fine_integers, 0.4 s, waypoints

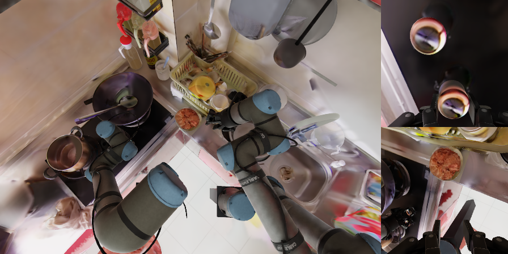R 339 -82 331, 4 44 -90, -36 -83 -42, 36. L 299 363 41, 0 -1 -100, 85 52 0, 44. Camera 96 -1 1095, 29 1 -96, 4 -100 0
33933,-8236,33127,-26405,4995,635,3616,29932,36300,4094,15345,27335,-142,4374

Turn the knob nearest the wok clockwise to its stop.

33963,-8237,33146,-26404,4993,632,3640,29596,36442,4482,16065,26996,35,4217
